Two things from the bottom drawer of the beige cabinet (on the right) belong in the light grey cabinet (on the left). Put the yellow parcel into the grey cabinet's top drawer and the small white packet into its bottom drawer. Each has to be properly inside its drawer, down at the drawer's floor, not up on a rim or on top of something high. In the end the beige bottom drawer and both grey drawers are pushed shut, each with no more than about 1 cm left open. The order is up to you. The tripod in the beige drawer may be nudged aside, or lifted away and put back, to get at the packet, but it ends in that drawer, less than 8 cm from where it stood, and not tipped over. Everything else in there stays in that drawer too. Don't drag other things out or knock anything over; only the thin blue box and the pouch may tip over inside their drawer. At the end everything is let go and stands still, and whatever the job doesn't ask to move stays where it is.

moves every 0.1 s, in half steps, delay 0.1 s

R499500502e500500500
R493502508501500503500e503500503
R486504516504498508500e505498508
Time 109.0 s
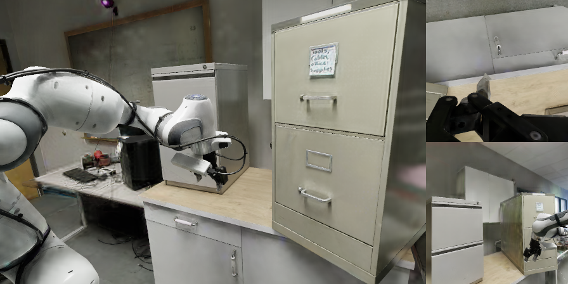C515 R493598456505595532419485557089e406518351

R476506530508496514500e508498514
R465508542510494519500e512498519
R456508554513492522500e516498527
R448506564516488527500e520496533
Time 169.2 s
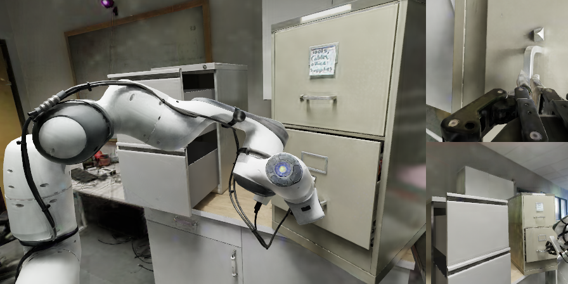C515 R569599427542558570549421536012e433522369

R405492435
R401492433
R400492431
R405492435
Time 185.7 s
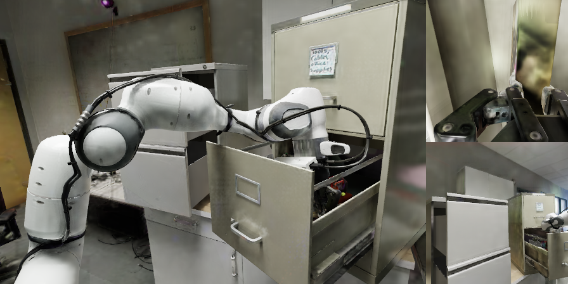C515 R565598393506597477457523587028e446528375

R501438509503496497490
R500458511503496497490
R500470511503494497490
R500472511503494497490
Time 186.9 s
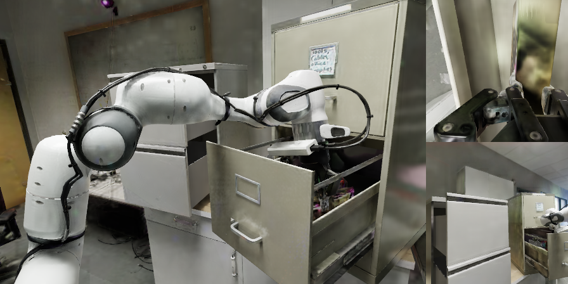C515 R566588394508597478456523587028e446528375

R496504499
R496504499
R498504499
hold
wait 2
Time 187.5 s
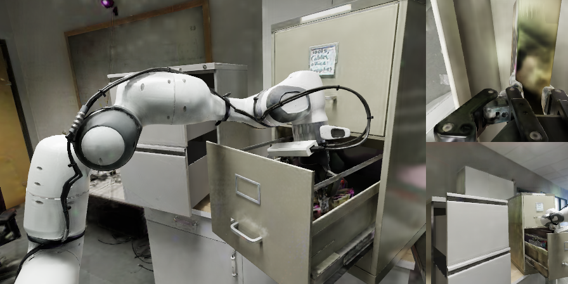C515 R565589394508597478456523587028e445528375

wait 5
R481474506507514498490
R462446511517528496490
R441422516523542496490
R425406517526548495490
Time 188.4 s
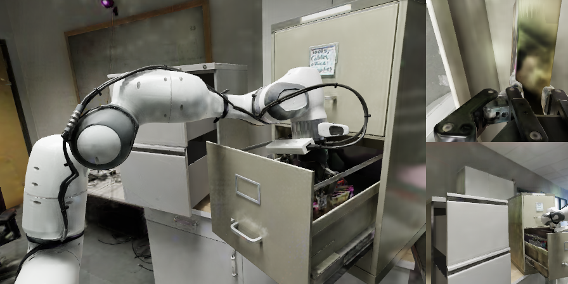C515 R564585395508598482462519590028e443526374

R423400523526552495490
R427402528526552495490
R432398539527550495490
R436396546530550494490
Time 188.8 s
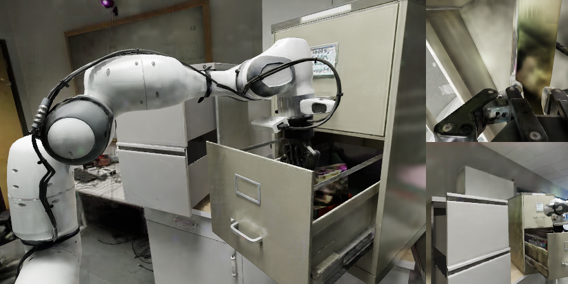C515 R554569399509599494484507599028e435522370

R439388556531540492490
R440380563533532491490
R439376571533512487490
R440374576532498484490
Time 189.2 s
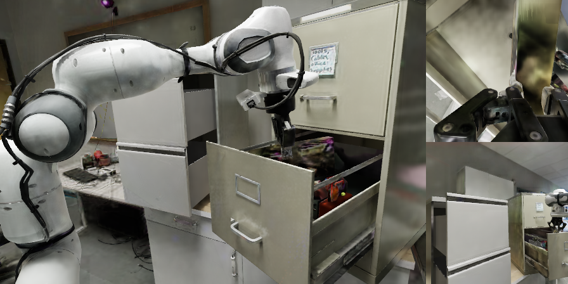C515 R545552407515598509501490600028e426519367

R443384573526480482490
R447396572520470480490
R458414568515460478490
R465426566513454477490
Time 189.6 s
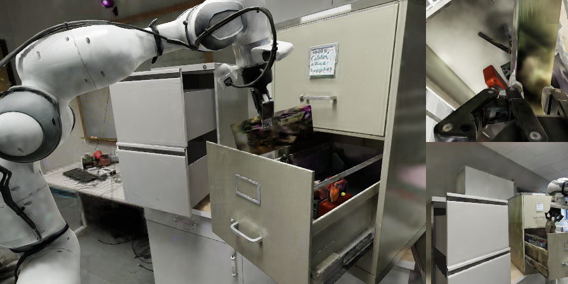C515 R534534416522595525490477597028e417518363

R474436563509452476490
R477442562509450476490
R479444563507450475490
R479446563507450475490
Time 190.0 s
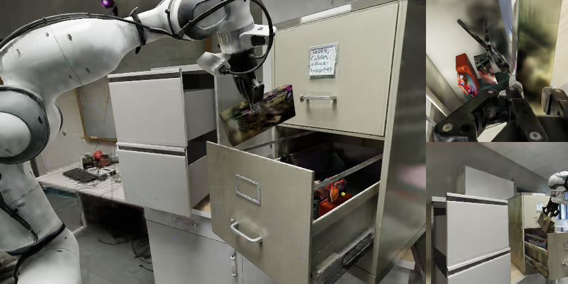C515 R528525424524591535464475590028e412517361

R481446563505450476490
R483446564505448476490
R484446567503448474490
R486446567503448474490
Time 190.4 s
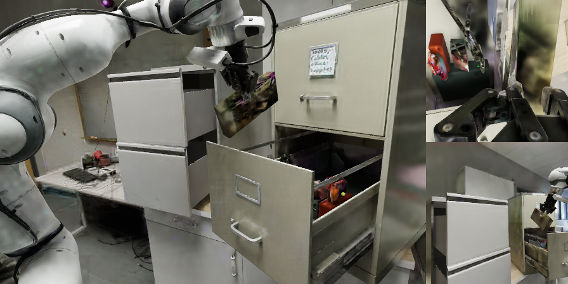C515 R522518431523587544440478576028e411517360

R488446568503450474490
R487446570503450475490
R488448572503450475490
R491450576503450475490
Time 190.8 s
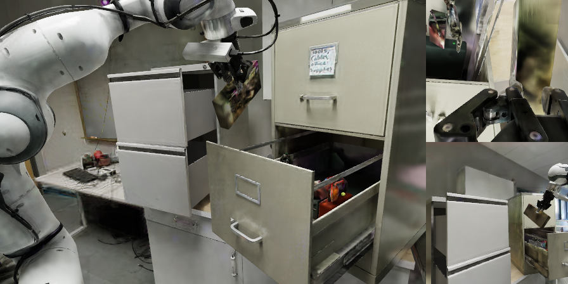C515 R517511439521583551420485558028e411517361

R492452578501450475490
R493456581501448475490
R493456583501448475490
R492458585502450473490
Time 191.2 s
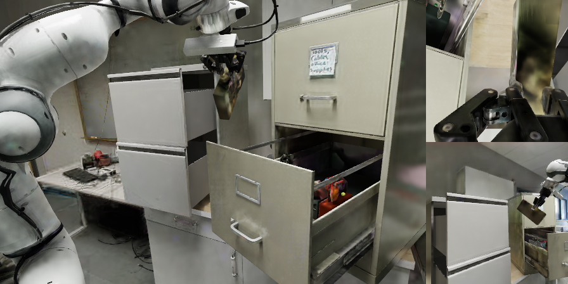C515 R512504448518580557407496535028e413517362

R491458586502450473490
R488460589502452471490
R487460593502452471490
R486462595503452469490
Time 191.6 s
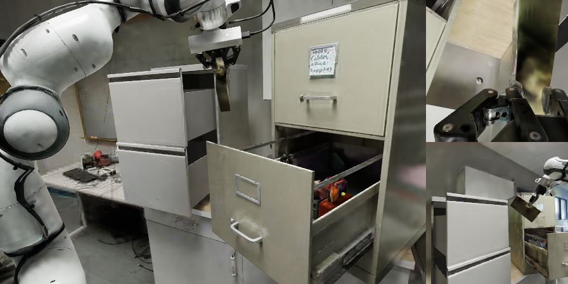C515 R508499458514577562401509511028e416518365

R485462599504452467490
R486464601506454468490
R487466604506456466490
R487466608509456465490
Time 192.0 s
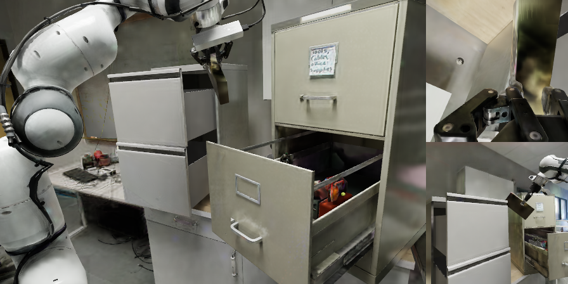C515 R502495469510574566404525487028e419518369

R489466611511458464490
R487466615514458463490
R485468616516460463490
R485472616518460462490
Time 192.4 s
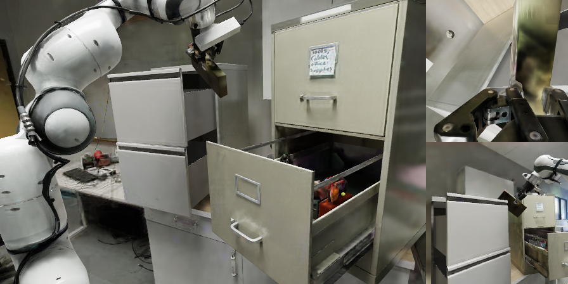C515 R497491481508570571415541468028e421519373

R494478590514472473490
R492480589514474473490
R489480592515472471490
R493482581515476476490
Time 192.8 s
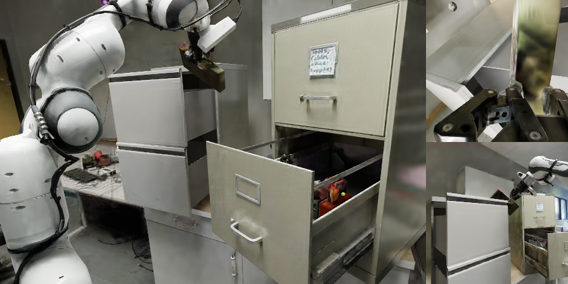C515 R493489493506566575428555458028e422520376

R488484589516476474490
R485486597517474472490
R488488585515478478490
R481494591515476476490
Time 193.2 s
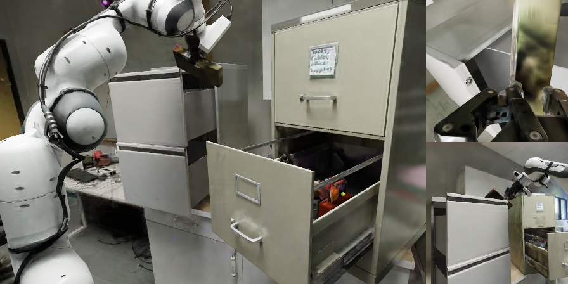C515 R488487502505561579443567452028e422520378

R479494597519474473490
R484494588517478477490
R478500592515476476490
R473504595516476474490
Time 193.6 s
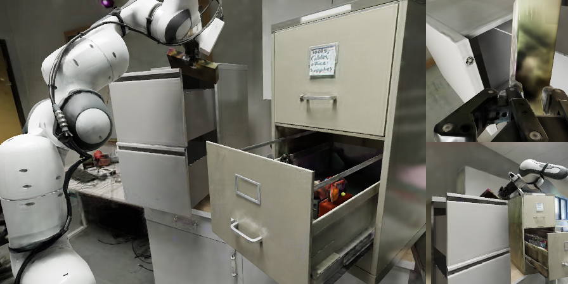C515 R483486513502556583458576450028e422521381

R478504588515478476490
R472510592514478475490
R470516593512476474490
R471516589512478474490
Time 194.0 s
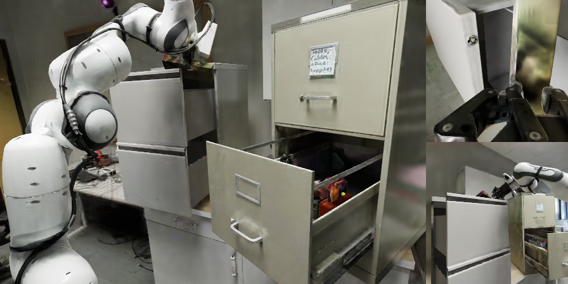C515 R477488523499552585475582449028e422522385

R468526591507478475490
R467536588502480473490
R469540582497480473490
R471552572489482472490
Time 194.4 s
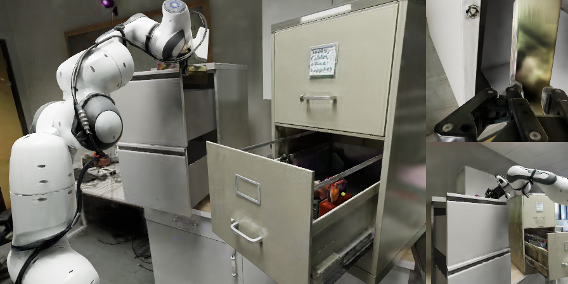C515 R470493533495552585492585447028e423523389

R474560563482484474490
R482556549480488480490
R484566530471490485490
R487574517466492487490
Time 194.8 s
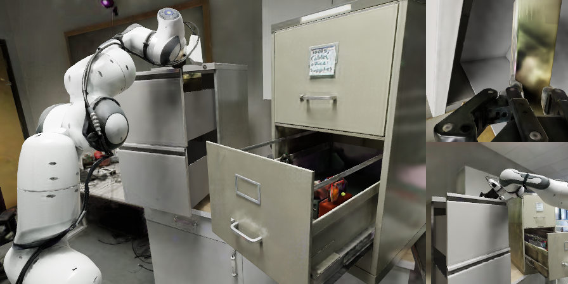C515 R463502539495561579507579439028e423525394

R498558512471496491490
R499562504469500493490
R500570496463502495490
R504560495469504497490
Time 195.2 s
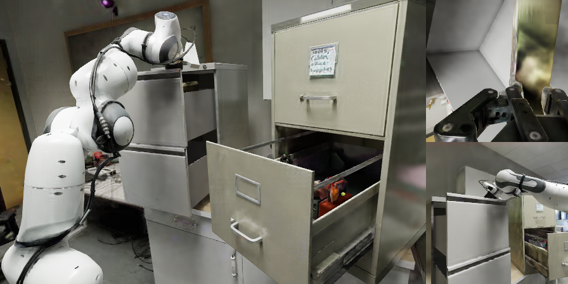C515 R459513538495574567515567427028e424528399

R505564491467508498490
R506572485465510498490
R507564486469510497490e512542560
R506566483469512497490
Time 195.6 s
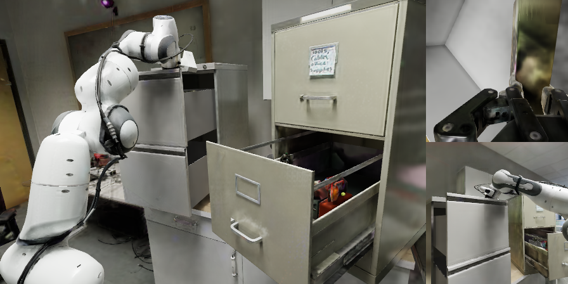C515 R457523533496586552517551416028e424531404

R505566476468512499490
R508550484475512499490
R508546484477512498490
R509542486480512497490
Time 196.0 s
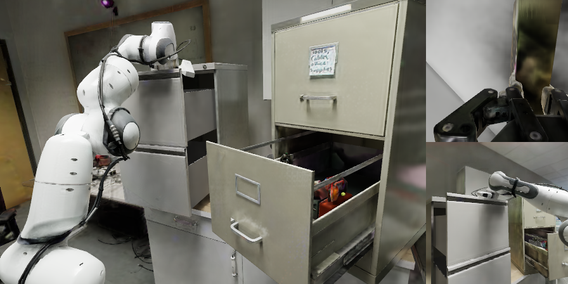C515 R455531529497592539517539409028e424532407

R510544485480512497490
R510532491484512498490
R511530493486512497490
R512526496488510498490e505522527
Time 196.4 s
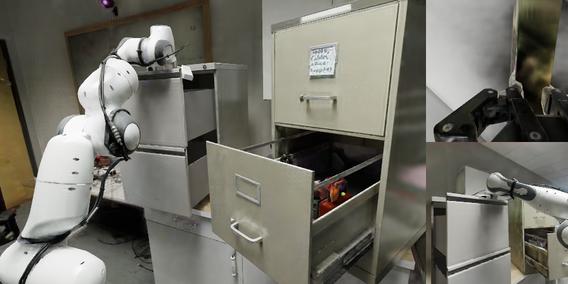C515 R454536525499596529516529406028e424534409

R514526497488510498490
R512526496490510498490
R513524499490510498490e504518523
R512524496490510498490
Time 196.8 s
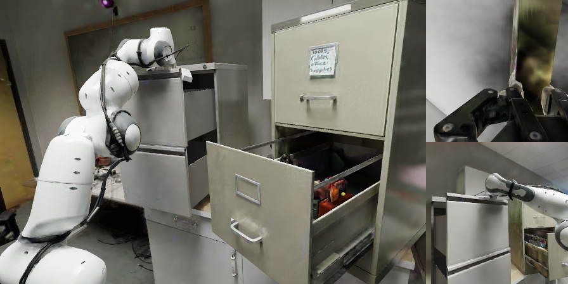C515 R453539523499597524515524404028e423535410

R511526493488510498490e503516520
R510522495491510497490
R510518497493508497490
R509514499494508498490
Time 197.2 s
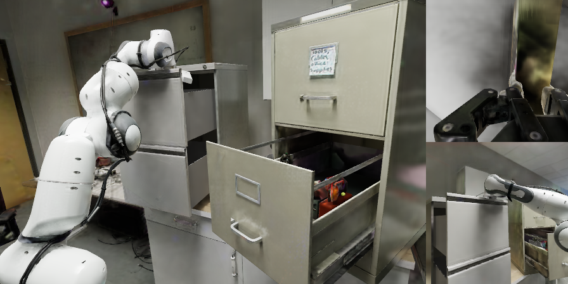C515 R453541522500598521514521403028e423535411

R511512500494508498490
R511512500494508498490
R511512500496508499490
R510510502496506499490
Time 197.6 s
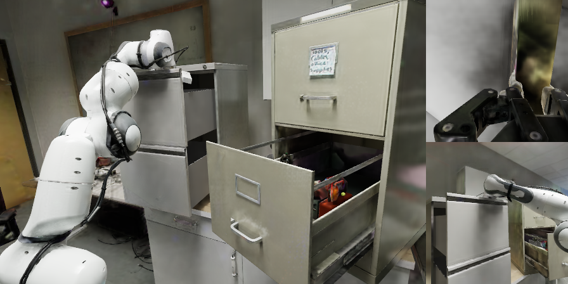C515 R454542522501598520513520403028e423535411

R507506503
R505502504
R504502506
R504502506
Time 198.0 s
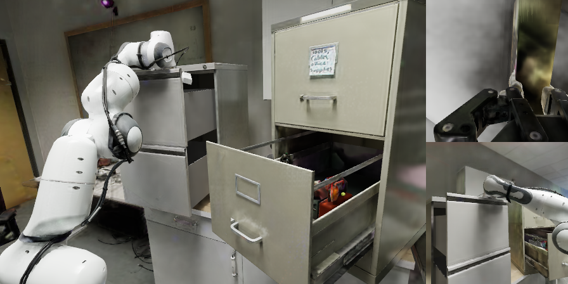C515 R454542521502598518511518402028e424537413

R504502506
hold
hold
hold
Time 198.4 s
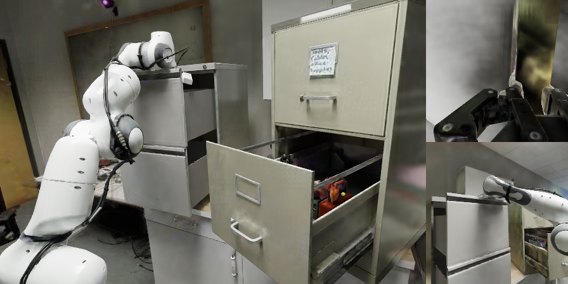C515 R455543522502598518511518402028e424538414

hold
hold
R497498501502500501522
R497498501502500501522
R497498501502500501522
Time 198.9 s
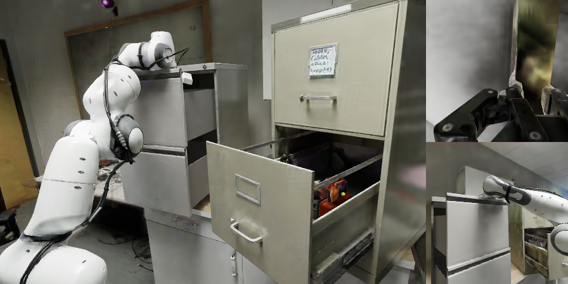C515 R455543522502598518511518402031e424538414

R498498499502498501516
R499502497499498502507
R500504496
R500506494
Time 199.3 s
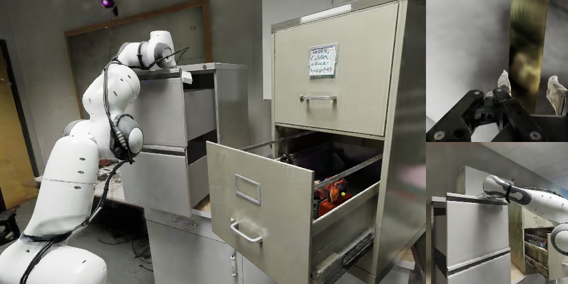C515 R455542523502598520511519403050e424538414

R500506494e500494494
R500506494
R500504496
R498504495
R498502495e498494493
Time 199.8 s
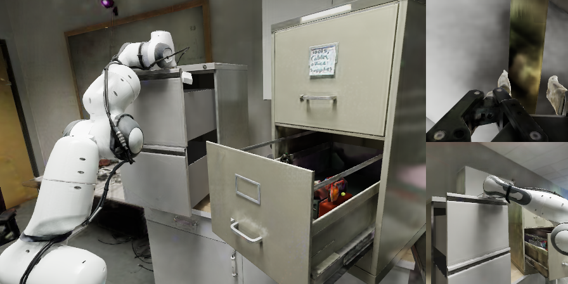C515 R455542523502598519511519402050e424538414

R502486507506498500500
R506470519515496501500
R511444538529496502500
R518420556542494503500e510486480
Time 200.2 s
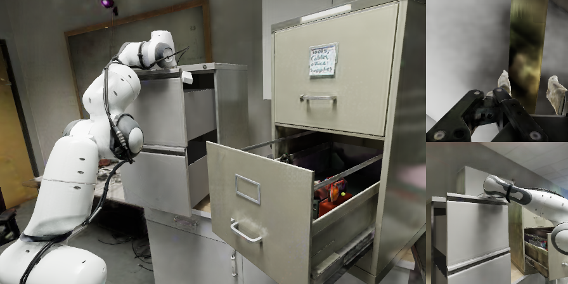C515 R455541524501598522511522403050e424537413

R522404566551494502500
R523396570554494503500
R519396565554502503500
R515398557552508502500
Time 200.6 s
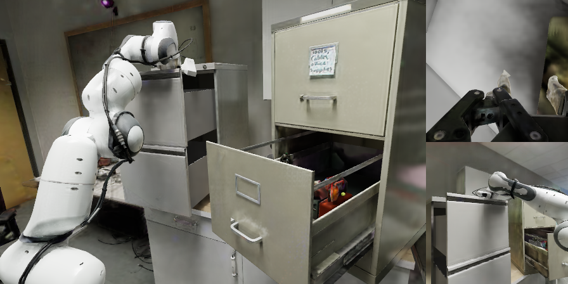C515 R459527533500589545511545411050e425535410

R508400541549516506500
R500402530547524507500
R493402514541532511500
R488404504537538514500
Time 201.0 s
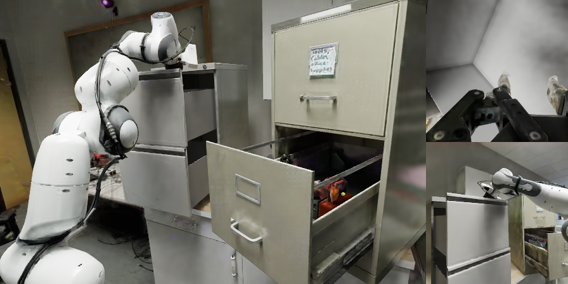C515 R462511540504575566504566425050e424530403

R481406495532542518500
R481410489529544519500
R483416483525548520500
R484422479522550521500
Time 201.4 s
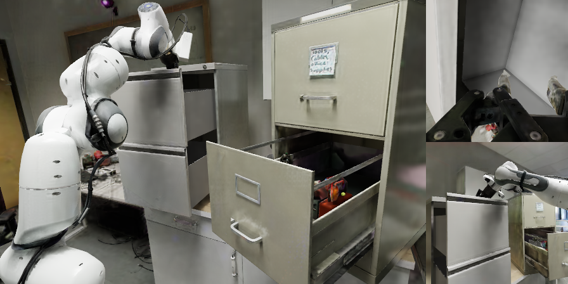C515 R460497539511564576484577438050e420526396

R484430473521550525500
R482434468520550527500
R480440461520548527500
R479446454518548526500
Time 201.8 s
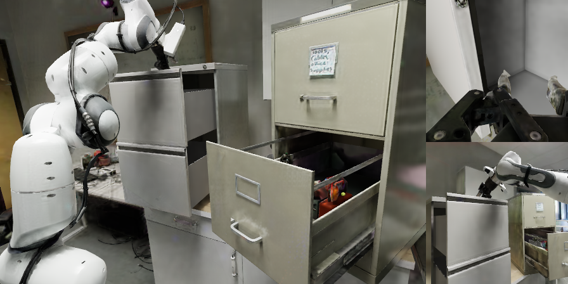C515 R456487534521559578460578452050e417523392

R475454446517548528500
R473460441517548530500
R472470432519546530500
R473478424518546532500
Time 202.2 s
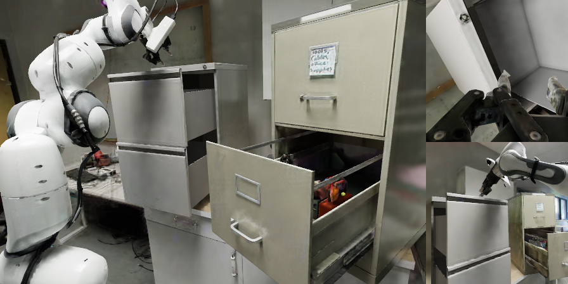C515 R452479526530555578440574470050e413521385

R471488417518546532500
R470494410518544532500
R467506406518542532500
R466516402520542533500
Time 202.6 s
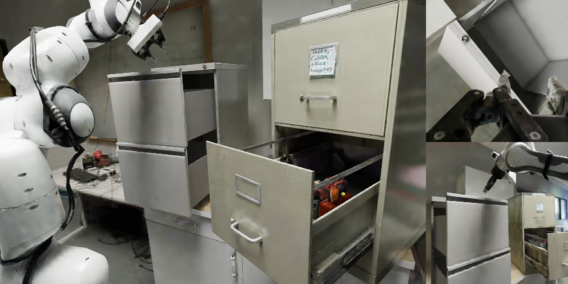C515 R448476515536554576424564491050e410518374

R476516427514530525500
R480524427515528523500
R483530425519530524500
R490524441516526519500
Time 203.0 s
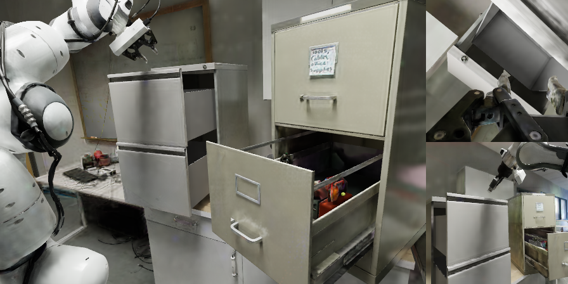C515 R443479503539554574415551507050e406517361

R488530436521526518500
R488534434522526521500
R494532440521524518500
R495540438523524519500
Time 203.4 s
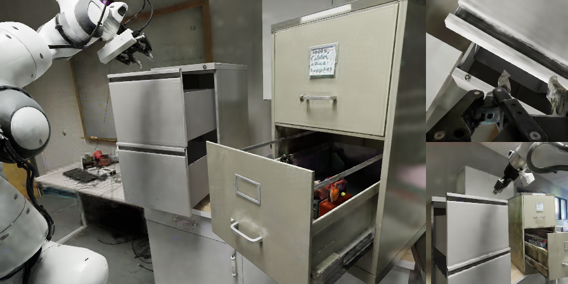C515 R440485494541554573410539521050e402519348

R495548438526522522500
R497546445525520520500
R499556451526518522500
R502564456528518528500
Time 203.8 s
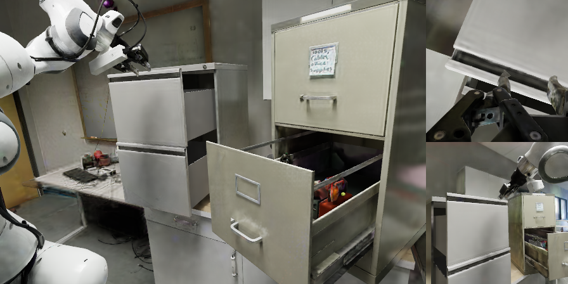C515 R439493485543553574410527533050e398522336

R503560463526516527500
R516562487525514524500
R524560509524510522500
R531558526522508521500
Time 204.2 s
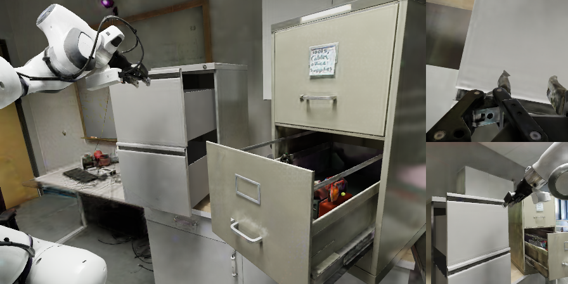C515 R439505480542551575410512542050e394526327

R526534527516506514500
R525516535514504509500
R523498541511502506500
R522490544509500503500
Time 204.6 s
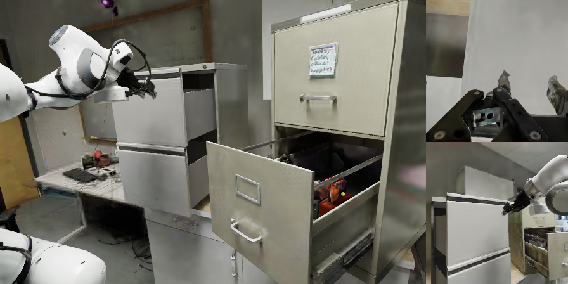C515 R442515482541549577411504545050e393527326

R521486546509500503500
R521484546507500503500
R517482545507500503500
R516480542506500502500
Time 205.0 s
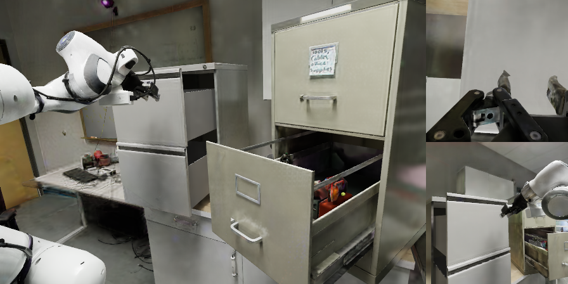C515 R445517486541549577411502546050e393526328

R516478542506500502500
R517474540506500502500
R516472542508500501500
R515470540508500501500
